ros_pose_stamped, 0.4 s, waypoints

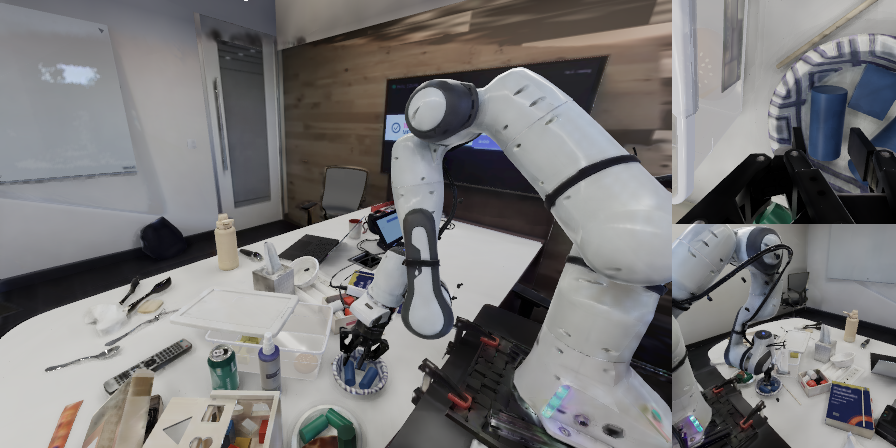R 402 94 56, 22 24 -95, -71 -63 -32, 38. Camera 78 553 654, 62 -71 -34, -75 -67 3
pose: {position: {x: 0.4021, y: 0.0944, z: 0.0564}, orientation: {x: -0.900, y: 0.404, z: -0.050, w: 0.156}}
gripper: {position: 0.0381}

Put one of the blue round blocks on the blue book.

pose: {position: {x: 0.4054, y: 0.0978, z: 0.0272}, orientation: {x: -0.898, y: 0.408, z: -0.052, w: 0.156}}
gripper: {position: 0.0377}
